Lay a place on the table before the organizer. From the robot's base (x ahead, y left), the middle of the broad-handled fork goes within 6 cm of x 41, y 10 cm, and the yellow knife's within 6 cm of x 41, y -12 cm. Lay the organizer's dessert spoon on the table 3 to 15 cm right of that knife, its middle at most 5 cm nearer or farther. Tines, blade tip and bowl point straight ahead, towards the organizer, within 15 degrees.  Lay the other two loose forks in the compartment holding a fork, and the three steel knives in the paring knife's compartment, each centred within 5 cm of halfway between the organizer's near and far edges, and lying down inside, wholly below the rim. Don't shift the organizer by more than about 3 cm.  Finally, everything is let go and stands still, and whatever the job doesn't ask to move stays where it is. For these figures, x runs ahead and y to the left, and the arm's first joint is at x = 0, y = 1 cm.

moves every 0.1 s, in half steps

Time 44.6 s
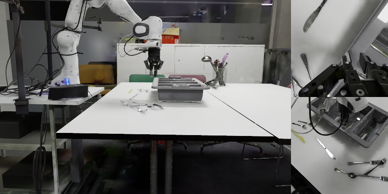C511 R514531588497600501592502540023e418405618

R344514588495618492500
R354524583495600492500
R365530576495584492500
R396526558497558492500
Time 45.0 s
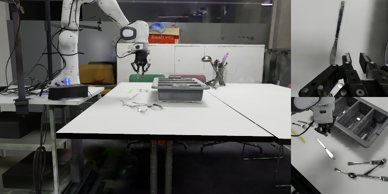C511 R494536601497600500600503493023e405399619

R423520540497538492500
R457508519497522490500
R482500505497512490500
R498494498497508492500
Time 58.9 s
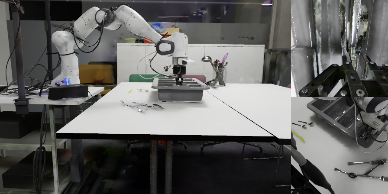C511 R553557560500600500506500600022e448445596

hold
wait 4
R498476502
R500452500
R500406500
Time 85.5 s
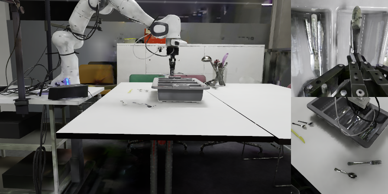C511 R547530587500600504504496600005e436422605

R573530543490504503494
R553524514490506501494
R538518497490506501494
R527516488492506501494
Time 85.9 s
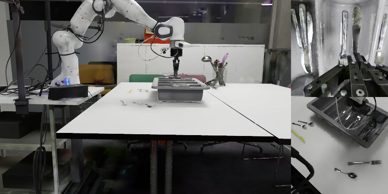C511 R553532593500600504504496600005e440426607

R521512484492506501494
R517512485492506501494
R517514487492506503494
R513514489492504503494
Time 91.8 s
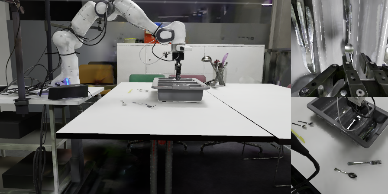C511 R555536592503600499512500599022e442429608

R354442615502556506500
R328474637502572506500
R318490642502584502500
R313494636502594500500
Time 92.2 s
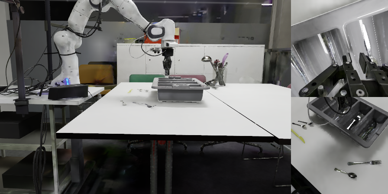C511 R538531611499600498544502590022e430414615

R313492630504600500500
R315488626504604498500
R319486624504608498500
R322486621504606496500
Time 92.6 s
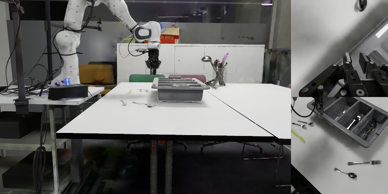C511 R515532631498600498582502558022e415404622

R325486623504604496500
R328496621504596496500
R332504621504590496500
R348516609504576496500
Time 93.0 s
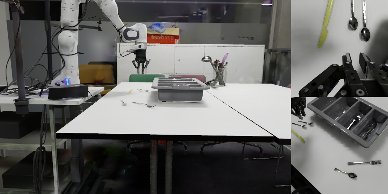C511 R492533649499600498599501516022e402398626

R365526596504564498500
R395526570504544498500
R421522550504530498500
R452510528504518498500
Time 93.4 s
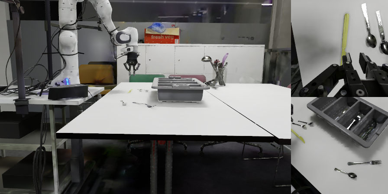C511 R477538661499600498600501496022e396396628

R473500514506512498500
R486494507504510498500
R490490505504508498500
R492490505504506498500
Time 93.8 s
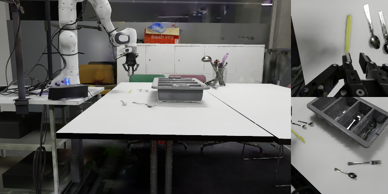C511 R476539661500600498600500494022e396396628

R490490505504506500500
R490492505504506500500
R492494505
R494496502
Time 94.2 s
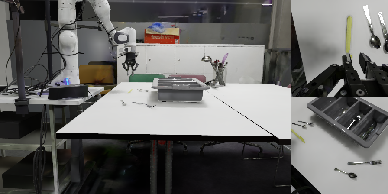C511 R475538662500600500600500491022e394396628

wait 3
R504502500
R504502500
R504502500
R504502500
R504502500
R502502502
R502502502
R502502502
R502502502
R502502502
R502524500500498500507
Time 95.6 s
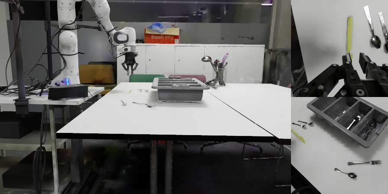C511 R475537662500600500600500491022e394396628

R504544498500498500507
R501582492500498500505
R499612488
R497624486
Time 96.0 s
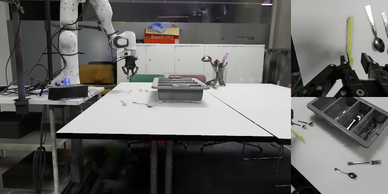C511 R475547661501600501600500490029e401398630

R497626486
R499602492
R502578498
R506552502
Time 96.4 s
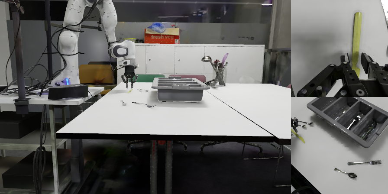C511 R474562660500600501600500491028e414404633

R510534503
R510522503
R508516501
R506510502
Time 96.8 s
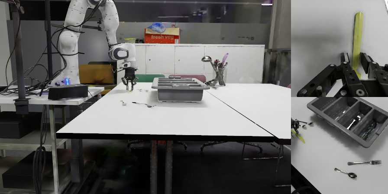C511 R474565660500600501600500491028e417406634

R506506502
R506504502
R506502502
R504502502
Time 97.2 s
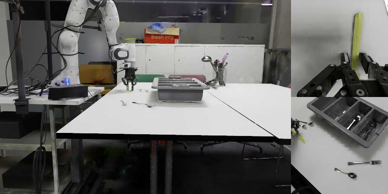C511 R475566660500600500600500491028e418407635

hold
hold
hold
hold
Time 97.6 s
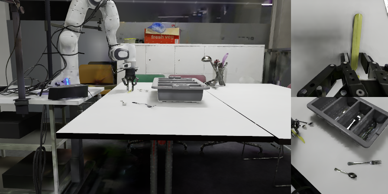C511 R475566660500600500600500492028e418407635

hold
hold
R500500498500500500471
R500500498500500500471
R500500498500500500474
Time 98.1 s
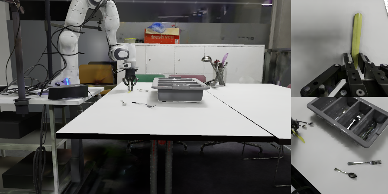C511 R475566660500600500600500492015e418407635

R498500500500500500483
R498500500500500500487
R498500500500500500487
R498500500500500500487
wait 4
R498482500
R498462500
R499432488500492500490
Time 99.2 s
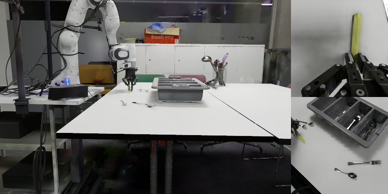C511 R476565660501600500600499492013e417406634

R496404474500482502490
R493406428500454502490
R487416385500432502490
R481442353500412504490
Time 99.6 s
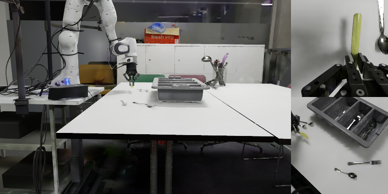C511 R478555651502600500599498514013e410401629

R474464341500398504490
R473478348500390504490
R475486355500384504490
R479486357500382504490
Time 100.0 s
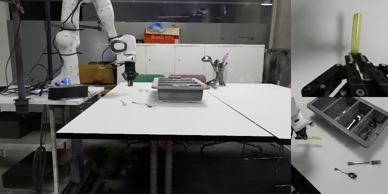C511 R477553629501600499579500561013e406399622

R485486357502380502490
R487492347502380502490
R488498338502380502490
R489520348502398502490
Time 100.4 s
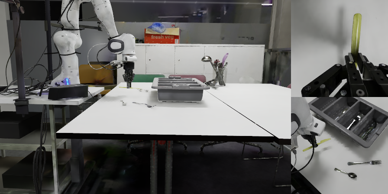C511 R476553607500600499535501594013e406399616

R492542362504416502490
R497558406504446500490
R506566445504470500490
R510560479504484500490
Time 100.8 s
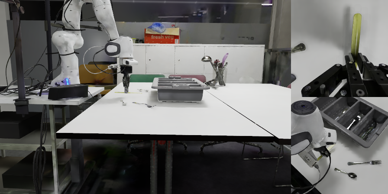C511 R474560592499600499509501600013e411402610

R514550493504492500490
R514532495502494498490
R514518495
R512508495
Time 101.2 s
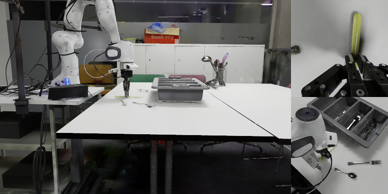C511 R474565592499600499507501600013e417405608

R512502495
R510498495
R510498495
R508498495
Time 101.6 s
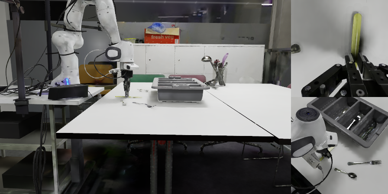C511 R475565592499600499506501600013e417405608

R508500497
R504500498
hold
hold
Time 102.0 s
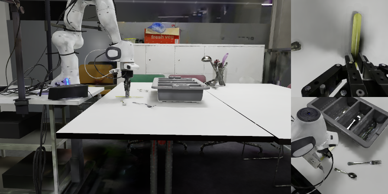C511 R475565592500600499505501600013e417405608

hold
hold
R500500500502500500514
R500500500502500500512
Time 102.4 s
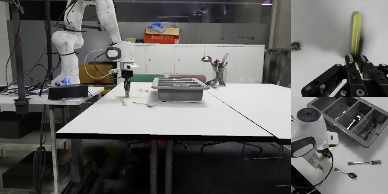C511 R475565592500600500506500600016e417405608

R500500500502500500512
R500500500500500500505
hold
hold
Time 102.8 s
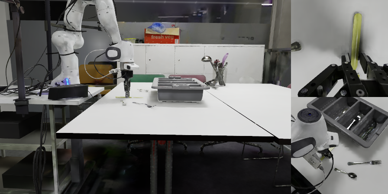C511 R475565592500600500506500600025e417405608

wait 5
R500474502
R500450502
R505406486502512498500
R508366469504524498500
R518358424510544495500
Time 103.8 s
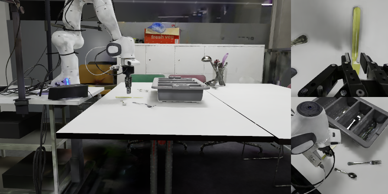C511 R478557589502600501511499599025e411402609

R526366386513560491500
R533402351517574491500
R538438333521580490500
R545466326526580494500
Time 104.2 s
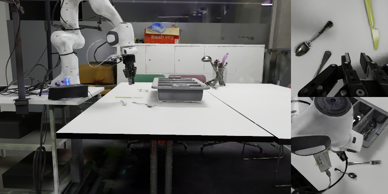C511 R484541567511599505545490589025e403399607

R553482326528580496500
R557492341526568498500
R558496355524556500500
R550500390518538501500
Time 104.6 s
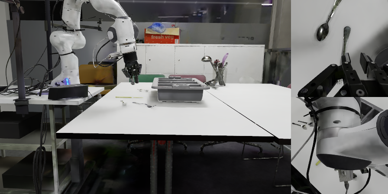C511 R491538543517598511570480569025e409403598

R542502417514524501500
R527502454510514503500
R515502481508508503500
R506500496506506504500
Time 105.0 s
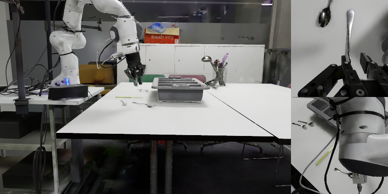C511 R495538535518598512574478564025e413407593

R500498502506506504500
R498496504506506504500
R498496504506504504500
R498496502504504502500
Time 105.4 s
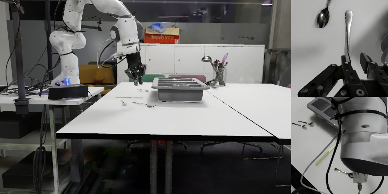C511 R495538535518597514575478562025e414407593

hold
hold
hold
hold
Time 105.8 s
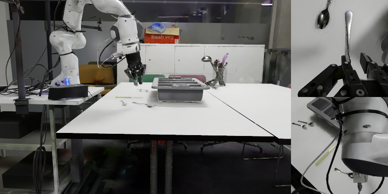C511 R495538535517597514576478561025e414407593

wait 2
R504520502
R510540501
R520576503
R532606502
